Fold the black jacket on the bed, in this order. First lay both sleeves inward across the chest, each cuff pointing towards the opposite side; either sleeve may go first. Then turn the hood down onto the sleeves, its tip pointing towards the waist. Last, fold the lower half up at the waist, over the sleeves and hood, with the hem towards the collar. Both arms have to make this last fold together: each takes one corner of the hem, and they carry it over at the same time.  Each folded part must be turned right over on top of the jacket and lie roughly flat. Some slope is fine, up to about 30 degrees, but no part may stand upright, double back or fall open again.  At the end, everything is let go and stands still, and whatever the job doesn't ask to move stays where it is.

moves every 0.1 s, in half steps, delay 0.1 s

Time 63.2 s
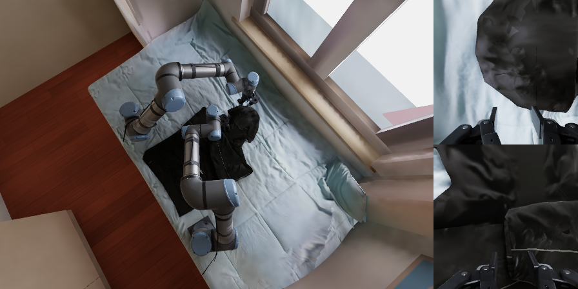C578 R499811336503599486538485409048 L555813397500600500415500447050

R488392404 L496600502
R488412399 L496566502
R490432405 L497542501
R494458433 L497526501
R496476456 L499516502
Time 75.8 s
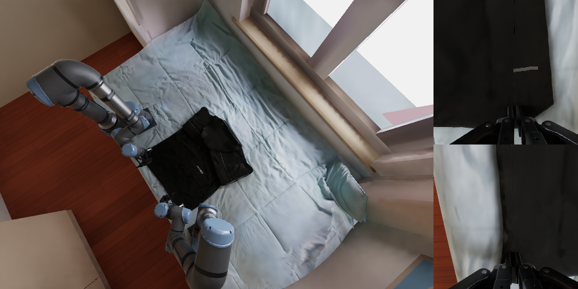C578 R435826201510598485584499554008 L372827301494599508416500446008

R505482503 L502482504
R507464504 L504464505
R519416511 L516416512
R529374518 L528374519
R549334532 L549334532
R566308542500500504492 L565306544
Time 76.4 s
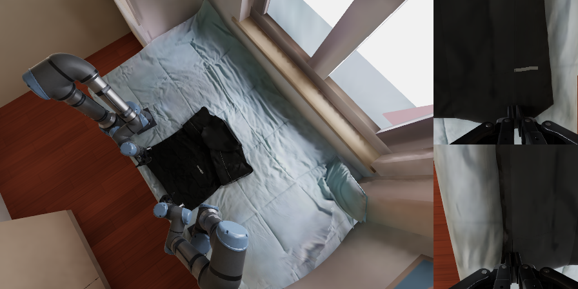C578 R438815202511598485584499554008 L374817303494599509416500446008

R586296554499500506492 L585296556499500502492
R602292566499500509492 L601290565496500502492
R621302578498500511492 L620298577495500504492
R635310586497500512492 L632308587494500506492
R649330597497500512492 L649326597493500508492
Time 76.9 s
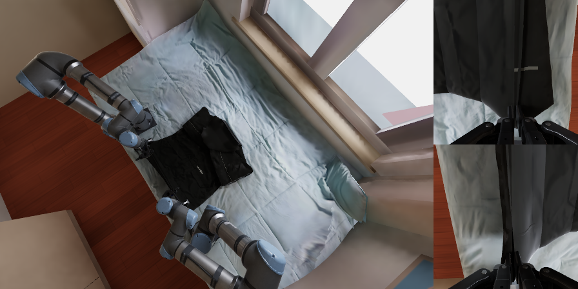C578 R453786212509598483585502553008 L389787312492599509416498446008

R661344604496500514492 L661340604492500509492
R673368611495500516492 L675364613491500511492
R683388619495498516492 L685384619490500513492
R693414626494498517492 L694412624490500513492
R700436630494498517492 L702432629489500514492
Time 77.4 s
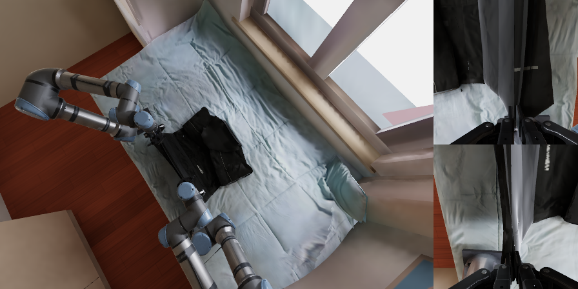C578 R478766228502598479584509553008 L414766328485599505416490446008

R705466633494500517492 L707462629489500514492
R708490635494500517492 L710486631490500513492
R707520637495500516492 L710516631490500513492
R707544637497500517492 L709540630491500511493
R700572632498500515492 L703570627491500511493
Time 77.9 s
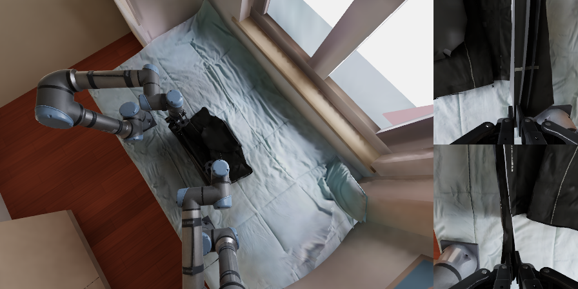C578 R509763247494596474583519552008 L445763348477597501417481447008

R694596628499500513492 L697592623492500509493
R682622621498500511492 L686620614493500508492
R672642613499500509492 L674640607494500506493
R653666602500500507492 L655664596495500504493
R640684594 L640682585
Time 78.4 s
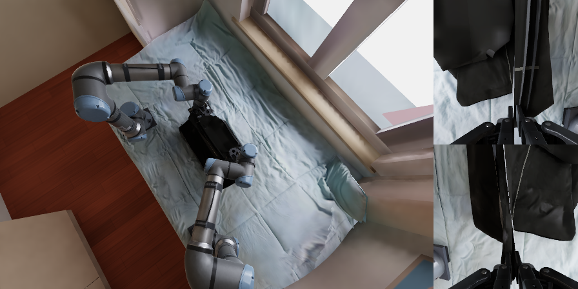C578 R536780264488595471582525552008 L472779365473596497418475448008

R611684576 L613682568
R588678560 L589678554
R560646543 L563646535
R541616529 L544616524
R522576518 L523580512
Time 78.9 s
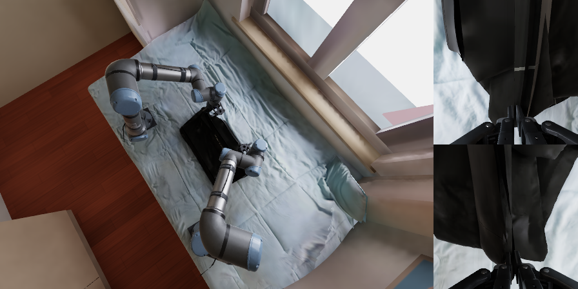C578 R551805274487595472581526552008 L487804375472596497419475448008

R512546512 L513550506
R505524508 L506528501
R503512507 L503514499
R501506505 L502508497
R500502504 L502504497
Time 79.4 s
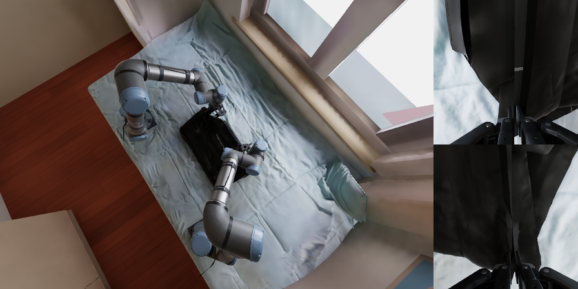C578 R552811275487595472581526552008 L489810376472596497419475448008

L500504496
L500502496
L500502496
L500502496
R499496502 L500502496
R499496502 L500502496
R499496502 L502502497
R499496502 L502502497
R499496502 L502502497
R499496502500500500540 L502502497500500500540
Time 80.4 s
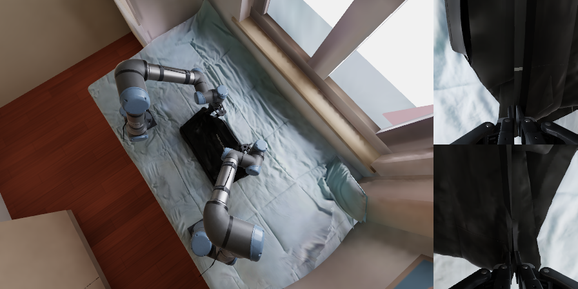C578 R552811275487595472581526552008 L489810376472596497419474448008

R499496502500500500540 L502500497500500500540
R501482505500500500540 L507486497500500500540
R504468509500500500540 L508472498500500500540
R508430519500500500534 L521434501500500500534
R511398528500500500520 L531398502500500500520
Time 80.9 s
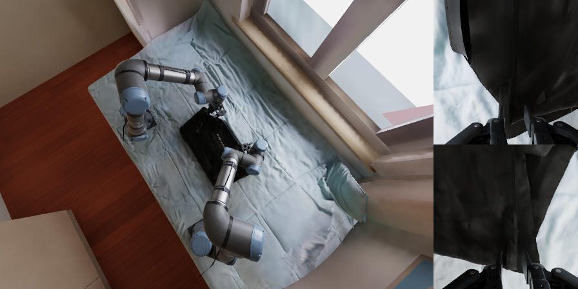C578 R553809276487595472581526552043 L489808376472596496419474448044

R517364538500500500506 L542362504500500500506
R521340543 L549338504
R518354539 L545352504
R516374531 L538372502
R512414519 L525412501
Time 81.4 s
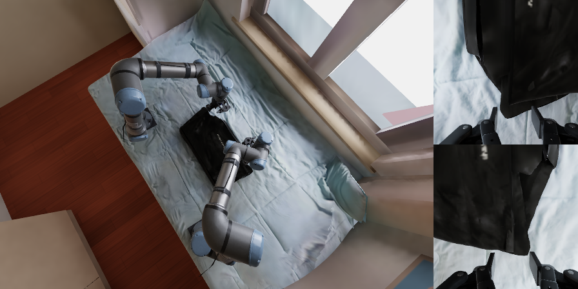C578 R555789282487595472581526552049 L495788376471596496419474448050

R507446511 L516444500
R504470505 L510468499
R502484501 L505482499
R501492498 L504490498
R501496498 L504494498
